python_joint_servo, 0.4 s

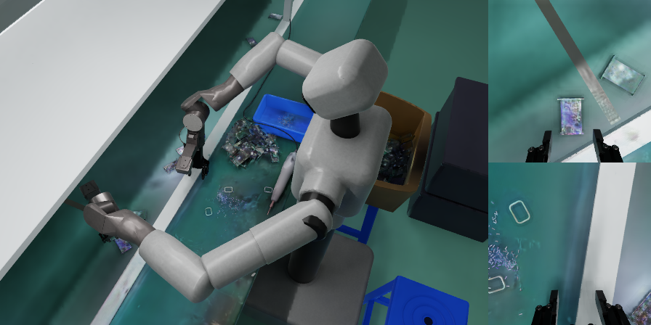R joints 93 11 -119 -70 50 32 46, 451 22 55, -3 23 -97, 99 14 1, 44. L joints -74 48 80 -63 -45 63 -37, 568 344 83, 24 -15 -96, -50 -87 1, 50. Camera -24 676 1236, 23 -53 -81, -92 -40 0
right.servo_j([1.616, 0.188, -2.077, -1.229, 0.878, 0.558, 0.803])
right.gripper.move(0.044)
left.servo_j([-1.291, 0.830, 1.388, -1.103, -0.782, 1.097, -0.649])
left.gripper.move(0.050)

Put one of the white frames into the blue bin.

right.servo_j([1.637, -0.014, -2.099, -1.248, 0.772, 0.417, 0.903])
right.gripper.move(0.039)
left.servo_j([-1.290, 0.828, 1.388, -1.098, -0.774, 1.096, -0.655])
